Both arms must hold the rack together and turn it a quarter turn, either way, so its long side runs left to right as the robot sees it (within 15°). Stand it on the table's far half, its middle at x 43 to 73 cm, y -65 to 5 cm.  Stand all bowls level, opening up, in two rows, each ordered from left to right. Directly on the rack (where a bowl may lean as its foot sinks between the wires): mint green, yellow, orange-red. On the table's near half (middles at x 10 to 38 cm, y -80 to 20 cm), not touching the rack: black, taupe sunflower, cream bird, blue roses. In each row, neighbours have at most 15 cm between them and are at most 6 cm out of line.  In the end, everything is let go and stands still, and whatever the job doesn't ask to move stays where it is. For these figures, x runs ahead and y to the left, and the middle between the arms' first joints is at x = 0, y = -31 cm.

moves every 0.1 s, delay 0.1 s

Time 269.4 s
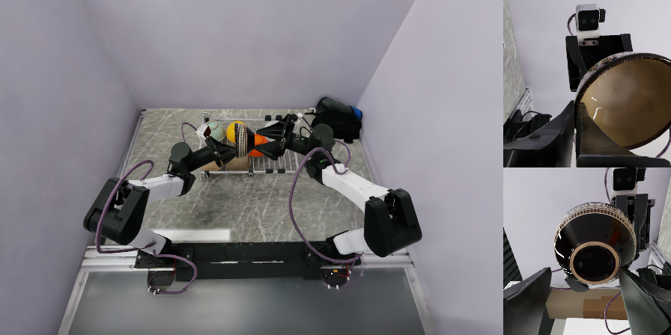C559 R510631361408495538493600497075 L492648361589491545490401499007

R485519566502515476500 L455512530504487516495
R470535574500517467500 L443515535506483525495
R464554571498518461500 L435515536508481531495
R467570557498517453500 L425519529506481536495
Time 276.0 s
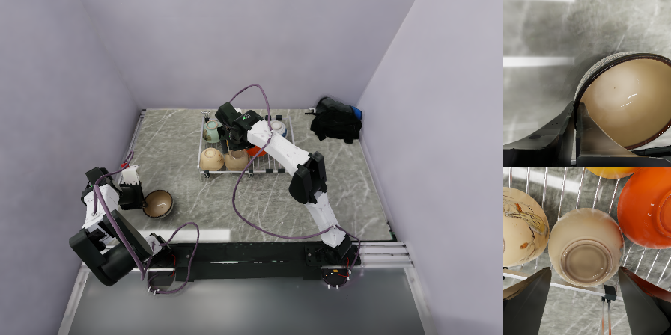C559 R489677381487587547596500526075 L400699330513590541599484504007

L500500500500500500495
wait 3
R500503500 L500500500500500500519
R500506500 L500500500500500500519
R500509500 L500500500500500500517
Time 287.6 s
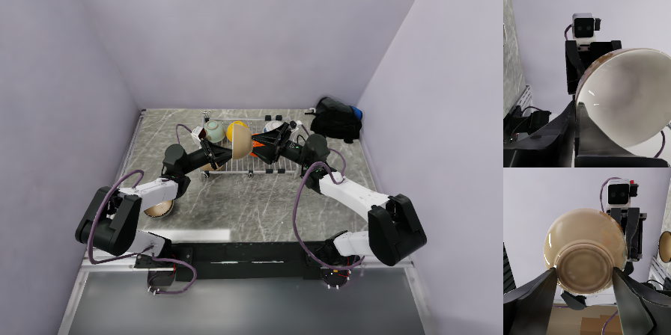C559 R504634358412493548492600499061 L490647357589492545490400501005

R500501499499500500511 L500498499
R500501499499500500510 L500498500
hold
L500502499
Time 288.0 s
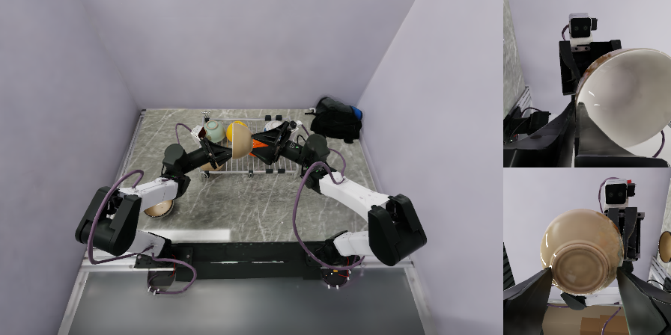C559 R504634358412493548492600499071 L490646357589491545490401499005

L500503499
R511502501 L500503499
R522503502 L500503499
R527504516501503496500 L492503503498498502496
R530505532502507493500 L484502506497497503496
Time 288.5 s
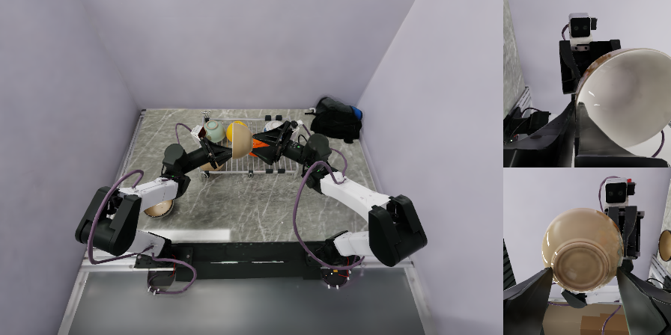C559 R508634359413493548492600499071 L490646357589491545490401500005

R518506555503512486500 L480502514496492507496
R507505574505515479500 L479503521495487511496
R502512587505518471500 L480505523493484517496
R505523593504521465500 L480510525491481522496
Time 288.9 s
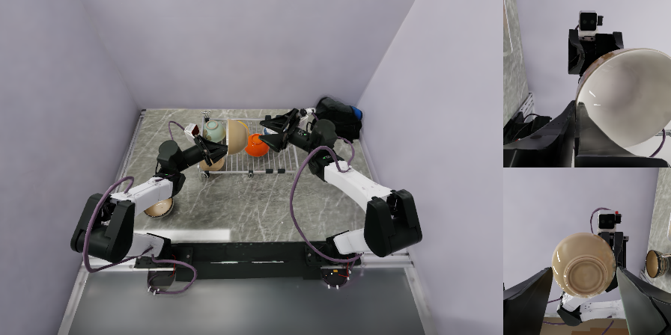C559 R511631376418501557504600505071 L484644361585497553496400501005

R512538591501522458500 L474518521489479527496
R518547587500522453500 L470526515486479530496
R524555575498518449500 L465533503484481533496
R529560563497515447500 L461536494483483536496
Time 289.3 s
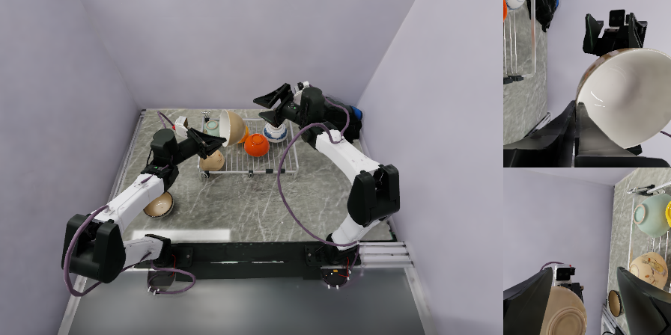C559 R511635403434523572539592505071 L478643367571518568517402508005

R533563547494510445500 L456536480482486538496
R536565536493507444500 L453536469482488540496
R539564523490502444500 L447538453480491542496
R542564514489499444500 L442540441479494544496
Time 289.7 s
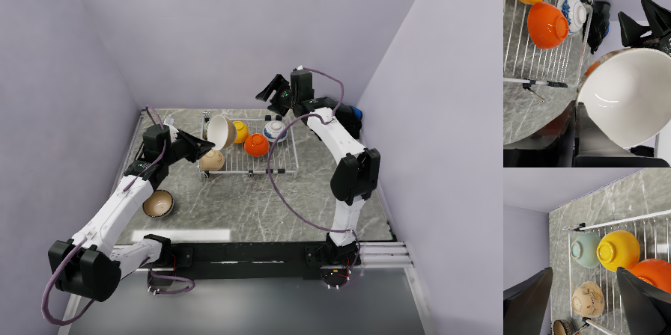C559 R519647418458550576575566498071 L466647361549546574546414524005

R543563504486495445500 L439543430477498545496
R545562496485493445500 L436544423475500545496
R541561492484492452500 L436544418474503543496
R538561489484492458500 L437543415473505542496
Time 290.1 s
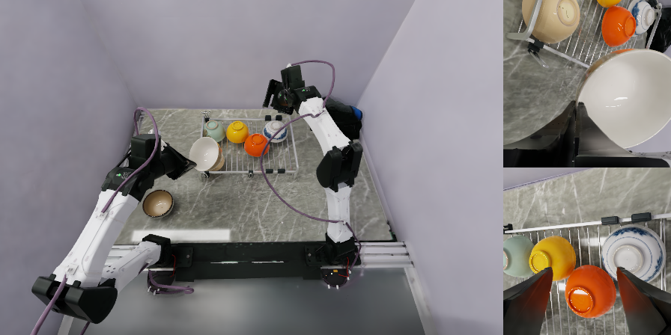C559 R528662422483571569597526498071 L449654343523571566573442537005

R527552490486494471500 L447555428475506535496
R519542493490496480500 L456566442478506529497
R511525496494498488500 L471579464482505519497
R507512498498499492500 L481588479484503513497
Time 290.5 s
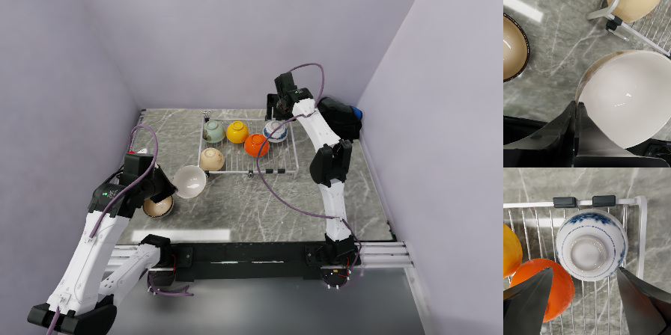C559 R534674420495580560600506501071 L436668326503583555586470540005

R505509498498499494500 L490574491490503507497
R504509498498499495500 L496558502496502504497
R504510498498499495500 L498540506
R504510498498499495500 L499532506
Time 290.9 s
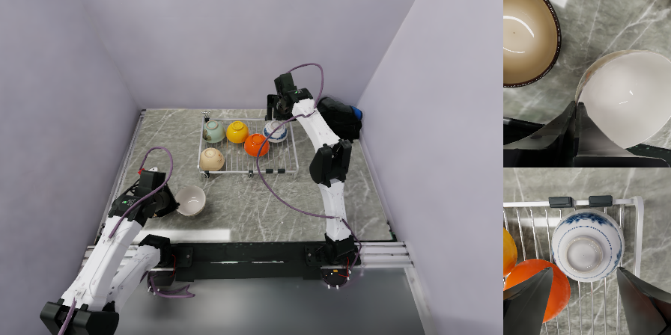C559 R534674420496580560600504501071 L434687324499588548588478542005

R503509498498499496500 L499522503
R502509498498500497500 L499516499498502501497
R502509497497500498500 L498513496496502501497
R501508498 L498513494495502501497
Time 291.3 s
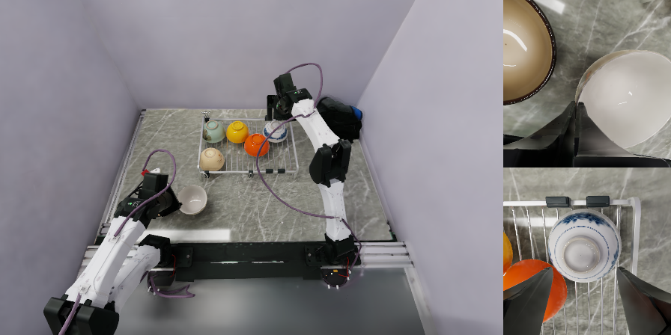C559 R535675420498580560600501502071 L434689326499586551588476541005

R501506498 L498514492494501501497
L499514492494502501497
R500497501 L500513492494502501497
R500495501 L500509494496501500497
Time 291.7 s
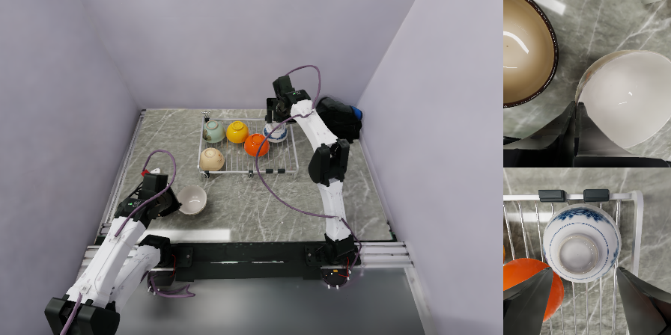C559 R535677419499582557600500502071 L433691325499587550589478540005

R500495501 L500504496
R500495501 L500503497
R500495501 L501501498
R500495501 L501501498
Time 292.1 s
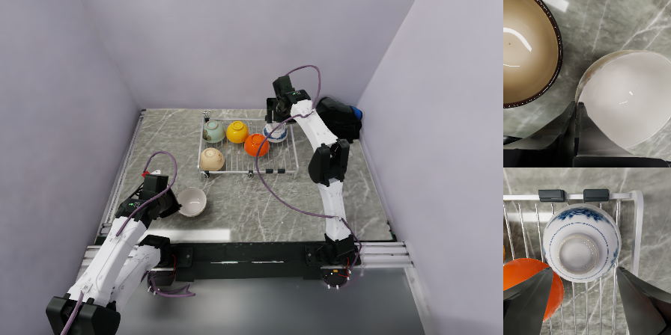C559 R535677419499582557600500502071 L433692325498587549589479541005

R500496501
R499496501
R499496501
R499496501
R500496501
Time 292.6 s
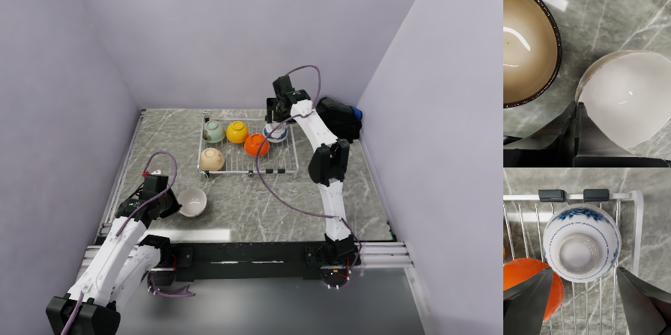C559 R535677419499582557600500502071 L433692325499587549589479541005

R499496501
R499496501
R499496501
R499497500
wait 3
R498500502 L500502500
R496502504 L499504500499501499497
R495503506 L499506500
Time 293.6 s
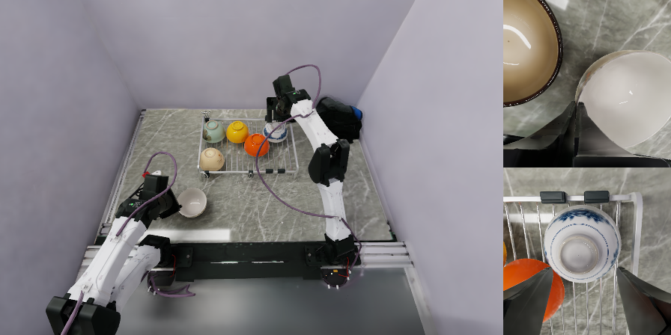C559 R535675419499581559600501502071 L433693324499588548589479541005

R494509507 L499505501
R493519505498500499500 L500505502500501499497
R494524502496500498500 L501502503
R496522499496500498500 L500503505
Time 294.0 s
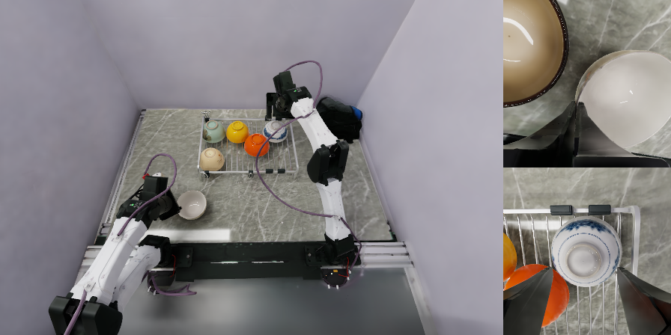C559 R534673422497579561600502502071 L433695323500589545588479542005

R497518499497501498500 L500504506
R499516500497501499500 L500507506
R500516500497501499500 L501507506
R499516500497501499500 L501507507503501499497
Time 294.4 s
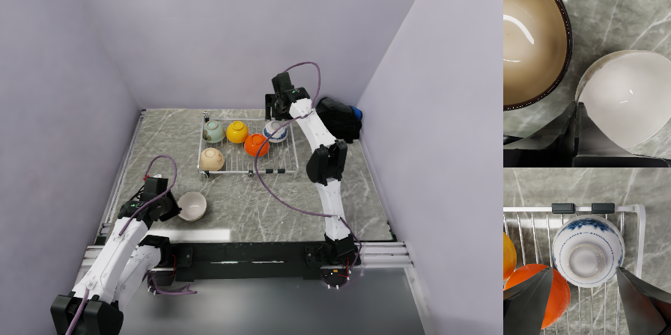C559 R533674422497579561600502502071 L433697323500589545588479542005

R500515500497501499500 L501508506
R500500500500500500500 L500500500500500500497
R500500500500500500500 L500500500500500500497
R500495500
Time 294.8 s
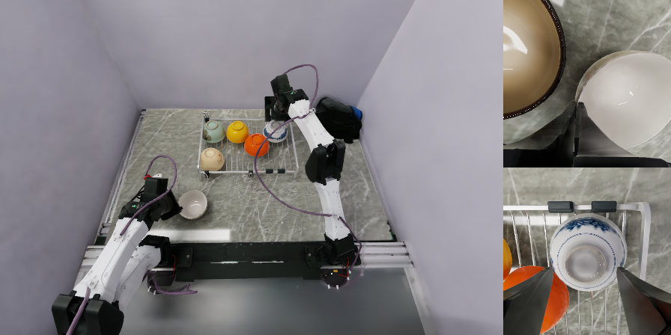C559 R533678422498581559600501502071 L433697324501588547588477541005

R500495500
R500498500501500500492 L500500499499500500521
R500501499500500500492 L500500499499500500521
R501502499500501500494 L499500499499500500518
R500505499
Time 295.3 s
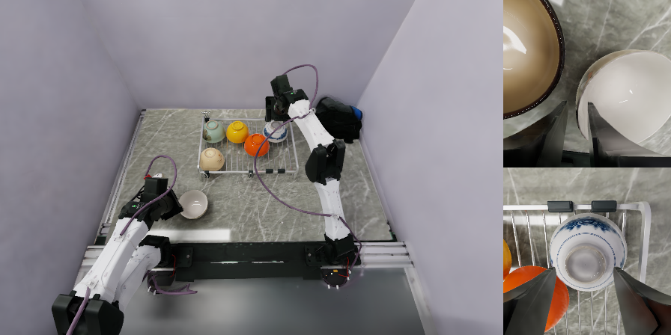C559 R533678422498581559600501502064 L433697324502588547588476541025

R500506500
R500505501
R500501503503500500500
R499497504504500501500
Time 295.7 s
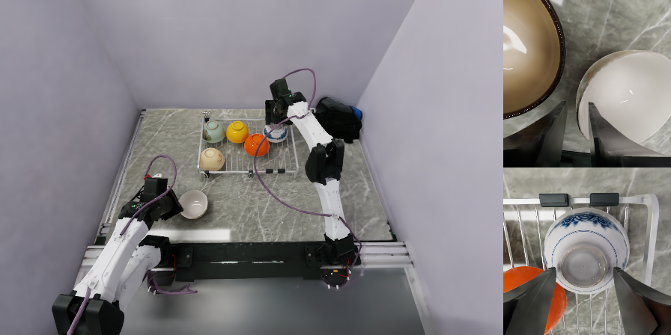C559 R533684421499583556600500502064 L433697324502588547588477541025

R499495504505500501500
R499495504505500501500
R500500500500500500500 L500500500
hold
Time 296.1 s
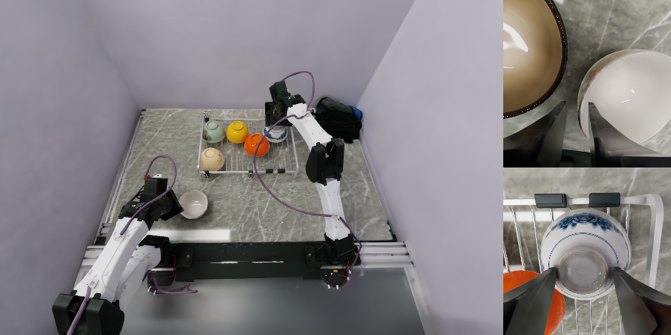C559 R533685421500582557600500501064 L433697324501589546588477542025

hold
hold
hold
hold
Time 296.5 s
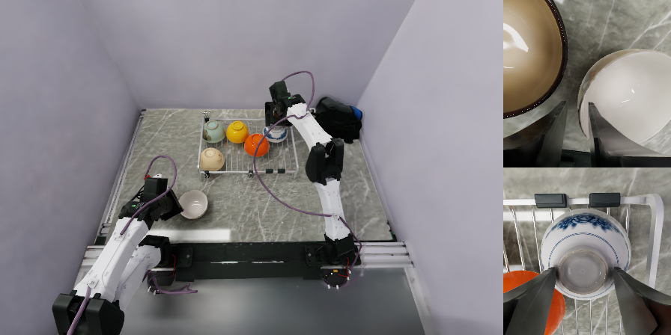C559 R533685421500583556600499501064 L433697324501589546588477542025

R500499500501500500469 L500489499500500500530
R500499500501500500469 L499478498500500499530
R500501499500500500477 L498457499500500500522
R501504499499500500485 L497441499
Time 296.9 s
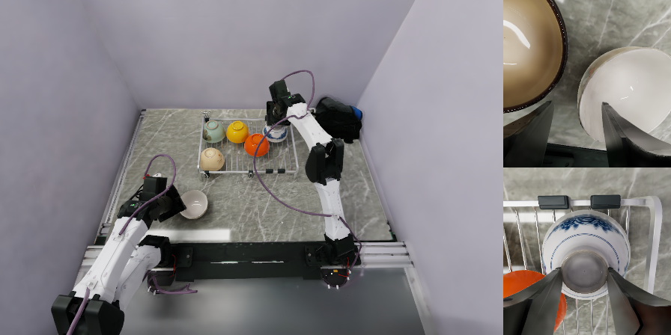C559 R533684421500582557600499502049 L433694324501589546588477542054

R500497497499500500485 L506441514504497493500
R500490495500500500485 L515449528507494486500
R499477492 L527468546510492476500
R498464488501500501490 L537475562515490468500
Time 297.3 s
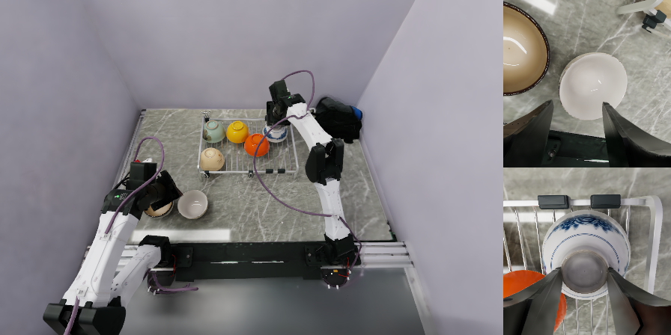C559 R533684421500582557600499502049 L435675330507585552585468541054

R499449486503500501490 L542471576521490462500
R498437487507499503490 L545464583526490458500
R492423482511500513490 L544461578526493456500
R486409477513501523490 L542460570526496455500
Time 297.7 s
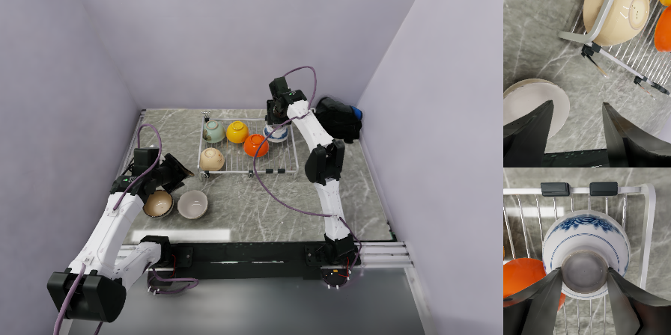C559 R533679418500584554600499502049 L445672348525574562569441543054

R478402468513501535490 L539459557525500456500
R470401467514501544490 L536458547524503457500
R464417465511500548490 L533457532522507459500
R462432467508500550490 L530456522522509460500
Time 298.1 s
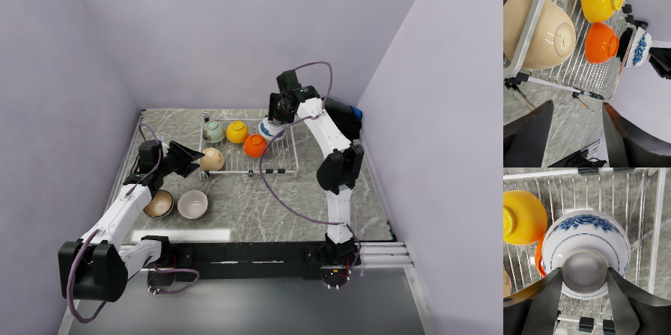C559 R528661406481580557597523500049 L456667364546549574540414532054

R459443472507501552490 L527456508520513463500
R458446474508502553490 L525458497519515465500
R457443474509502553490 L523459485518519468500
R457435473512501553490 L522461475518521470500
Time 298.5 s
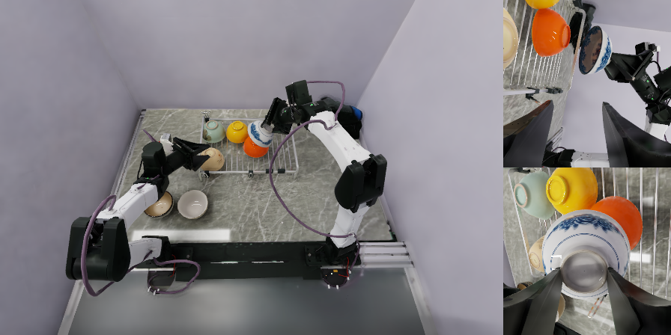C559 R519658393455570555581558492049 L463661368564522573511402519054

R458430472514500552490 L520465464516523474500
R460428469515499551490 L519468456516525476500
R463429464515497549490 L520471452514525481500
R468430461515496548490 L521476451513525484500
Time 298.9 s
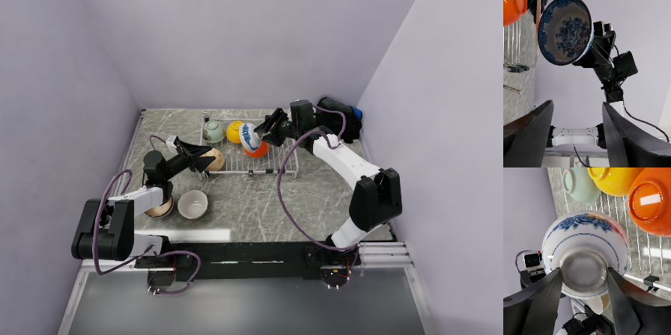C559 R509655382434546559548587486049 L469655360580495559487401509054

R476430457515495547490 L525478463511519489500
R483428453515495547490 L528480475509514493500
R490428451515494544490 L521485485506508495500
R496428451515493542490 L511489493504504497500
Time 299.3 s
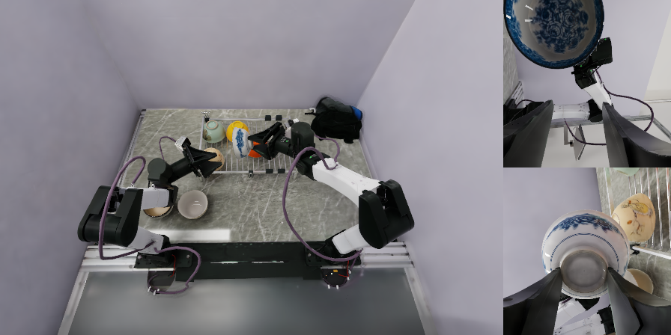C559 R503653370423522560516597485049 L477652352589485544481402505054

R501430457515493536490 L502490499503500497500
R504435462515494531490 L500491500502499497500
R504441473515495523490 L500491500502499497500
R504448480514496517490 L500491500502499498500
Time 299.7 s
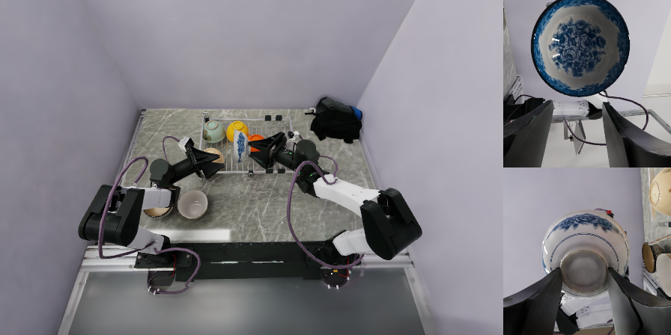C559 R502646360419503558494599486049 L477651351589484543481402505054

R503454486514497512490 L500492500
R504461488513498510490 L501494501
R503464488512498508490 L501495500
R503466488512498508490 L500495500
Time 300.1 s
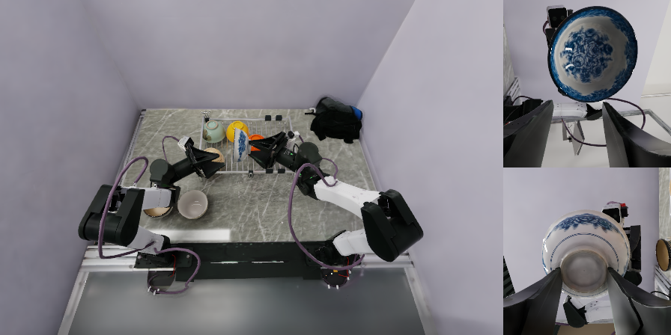C559 R502643360418497557489599489049 L477650352588483544479402504054

R503469489511498507490 L500497499
R502476492509498506490 L500498499
R501487496505499503490
R500496499
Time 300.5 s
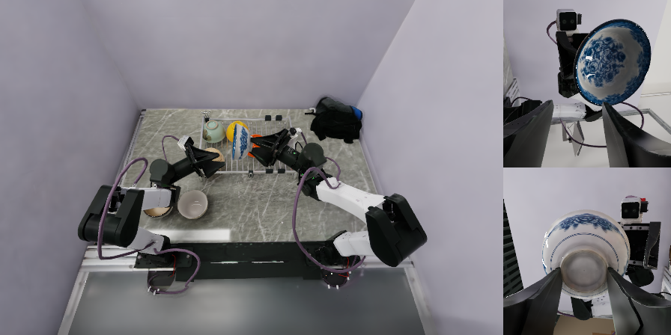C559 R503635357417487555483599498049 L477649352588482544479402503054

hold
R500502501
R500502501
R500502502
R500502501
R500502501
R500502501
R500502502
R500502501
R500502502
R500502501
R500502501
R500502501
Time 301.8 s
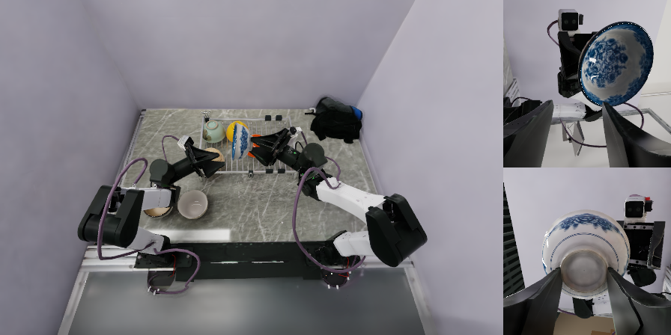C559 R503635357417487555483599498049 L477649352588482544479402503054

hold
hold
hold
L515497506500499500494
L530494512501498500494
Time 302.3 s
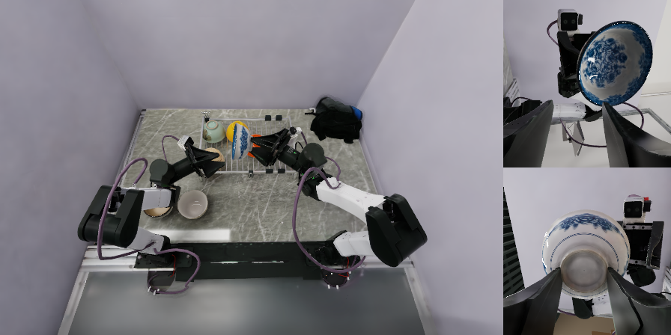C559 R503635357417487555483599498049 L478649352588482544479402503053

L538491518501497500489
L536492525501496500489
L522501526498494501489
L513508523497494501489
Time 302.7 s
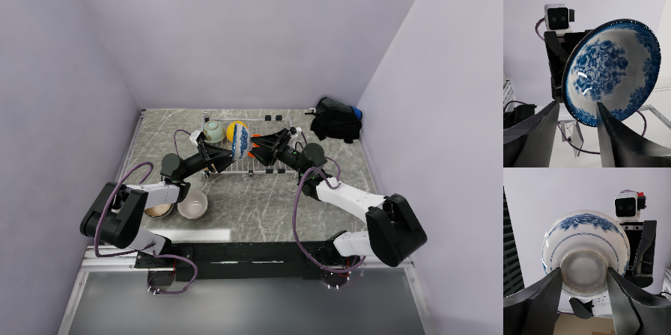C559 R503635357418487555483599498049 L490644354589479541477403500038

L504510515497495502489
L500508510499496501489
L499506508499497501489
L498505506500498501489
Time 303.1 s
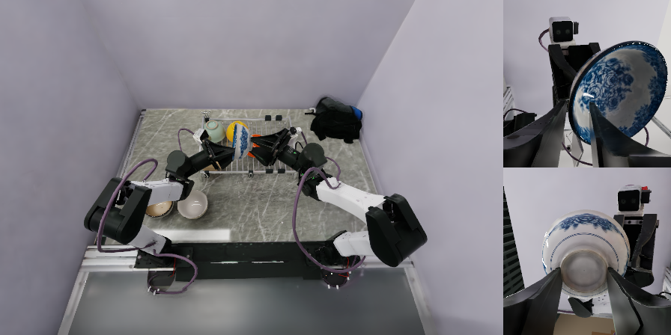C559 R503635357418487555483599498049 L491645356588481544478403502025

L499505505500499501489
L499505505500499501490
L499505505500499501492
L499504504501499501494
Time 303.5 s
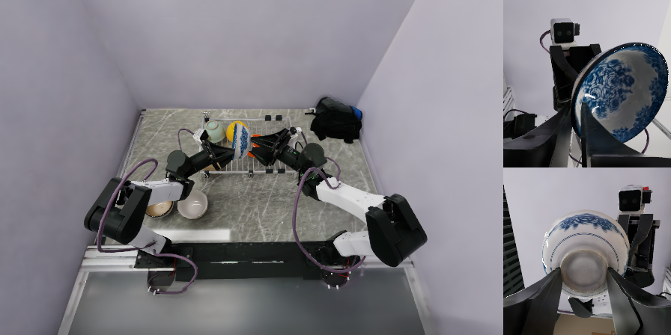C559 R503635357418487555483599498049 L491646357588482544478402503007

L498502504501499500495
L499501503501499500495
L499500502502499500495
R500498499 L499498501502499500504
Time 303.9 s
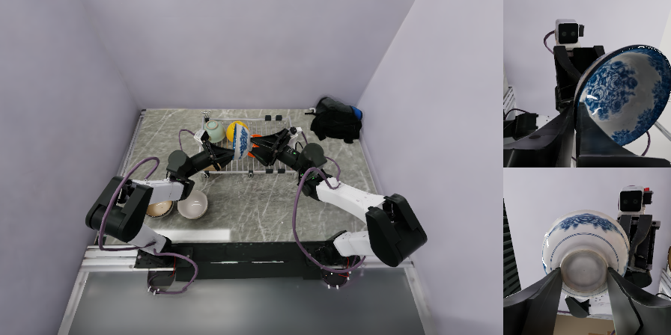C559 R503635357418488556485599499049 L491647357588483544479402504006

R500497499 L499497501
R500497499 L499497501
R500497499 L499497501
R500497499 L499497501
R500498499 L499497501
R500498500 L499497501
R500497500 L499497501
R500498500 L499497501
R500498499 L499498501
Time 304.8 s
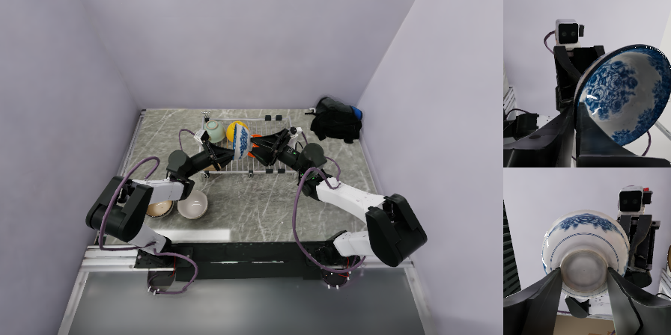C559 R503635357418488556485599499049 L491647357588482544479402503007

R500498499 L499498501
R499498499
R500498499
R500498499
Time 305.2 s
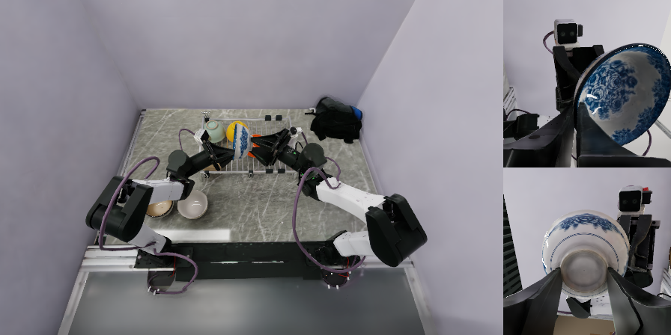C559 R503635357418488556484599498049 L491647357588482544479402502007

hold
R499498499
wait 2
R500498499501499501520 L499499500500500500490
R500499500501499500520 L499499500
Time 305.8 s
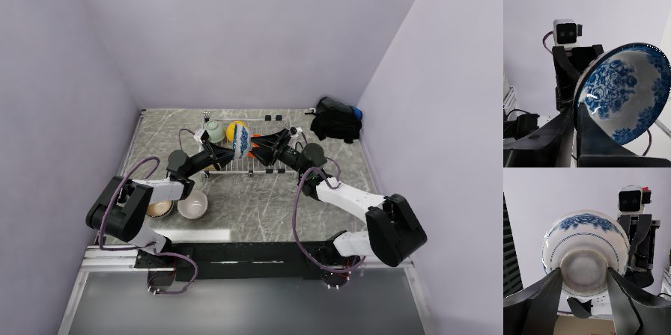C559 R503635357418487555482598497050 L491647357588482545479402501006

R500500500502500499518 L500500500
R499507503503503495500 L502500497498502499500
R499510505503504494500 L503500495497503499500
R500510506503504494500 L503500495497503499496
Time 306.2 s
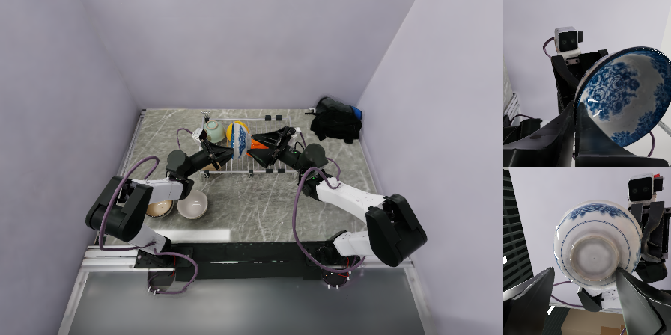C559 R503632356416484553478597495068 L490647359586481547480402499006

R500510506503504494500 L503500496497503499496
R511512506503504494500 L502500496498503499496
R522513505502503495500 L502500497498503499496
R525513518501505493500 L496499497498502501496
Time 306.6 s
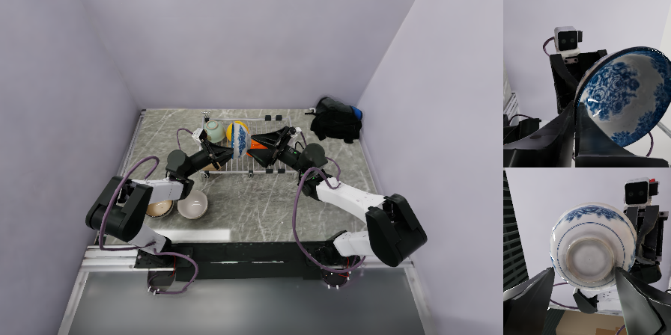C559 R504633356417485554481598497068 L490647358586481547479402500006

R525514530499507489500 L490499499498502503496
R506517551498510481500 L496500500498500508496
R490516569497512474500 L503499502498499512496
R481524580497514466500 L514501499499498517496
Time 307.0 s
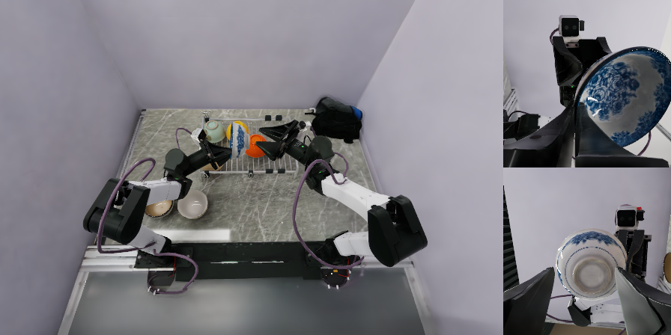C559 R509633367421491561489599500068 L489646358587485546481402503006

R481538582494516460500 L520507497499498522496
R485553571492515454500 L524516490497498527496
R487560561491512450500 L522524486496498531496
R494565546491509447500 L519530482496498535496
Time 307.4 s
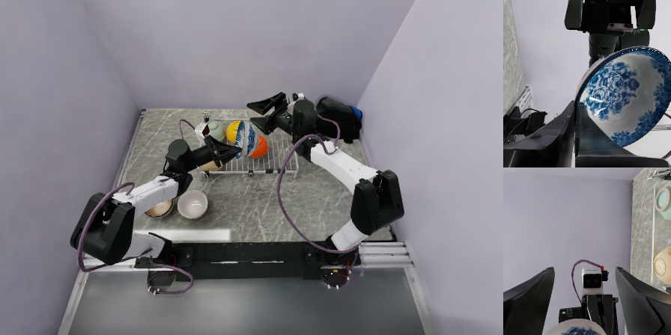C559 R503634392432513572520598500068 L495643356589498545497400501006

R500567536490506445500 L516535478496499537496
R508569522489502444500 L512540472496500541496
R513569513489499443500 L508544467496502544496
R520568501488496443500 L501545462497504548496
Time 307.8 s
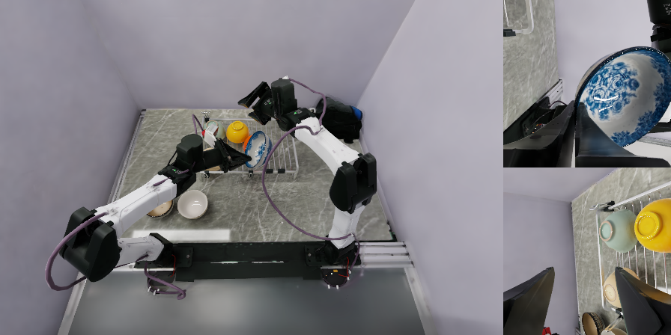C559 R499645406452547574565576494068 L503648348585529544531405504006

R525567493487494444500 L494544458498505550496
R531564486486491444500 L491548460499506553496
R535561481485489445500 L489552464501505555496
R534560480485489451500 L487569473502505554496
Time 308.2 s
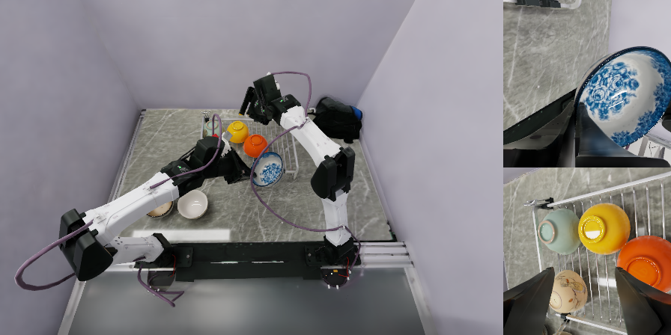C559 R502658407475569568592538495068 L506654335569561540566425499006

R532560480485490457500 L482584480504505552496
R525555483486493469500 L477589490504503539496
R518546489489496479500 L477585500504502526496
R513531493493498488500 L480573504503501514496
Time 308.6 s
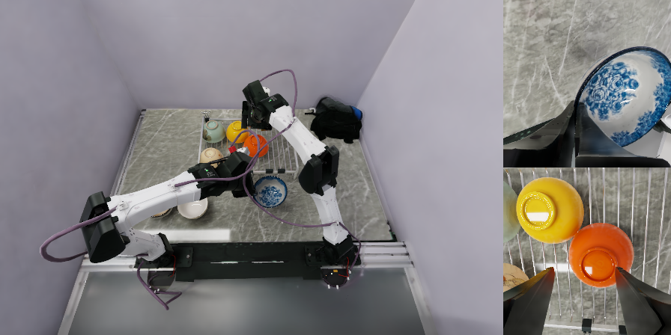C559 R508672403494582557600507501068 L504676330543582538590456494006

R509518496496499493500 L488561505503501508496
R507513496497500495500 L496543506503502503496
R506512496497500495500 L499531507504502501496
R506512496497500496500 L498520506503502501496
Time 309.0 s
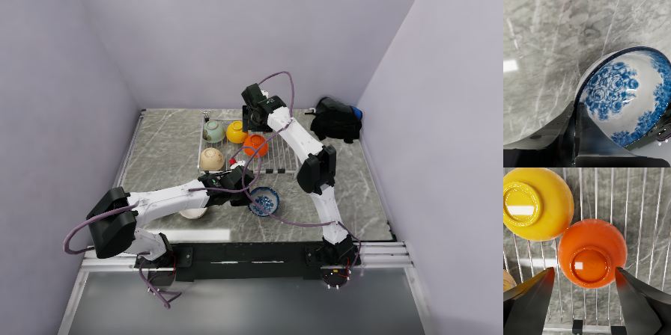C559 R509673403495582557600505502068 L502690330539584539592460494006

R506512496497500496500 L496515504502501502496
R505512496497500496500 L493513502501501503496
R504508497498500497500 L492514500500501504496
R502504499 L490515499500501505496
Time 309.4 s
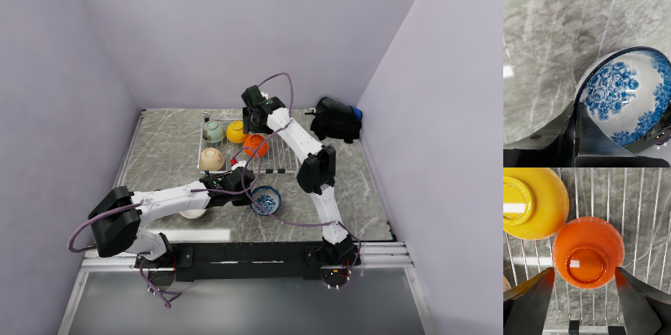C559 R510675402497583555600502502068 L504690331541582540590458493006

R502504499 L489515499499501505496
R501504499 L490514499499501505496
R500504499 L493510500500501504496
R500502499 L497504499
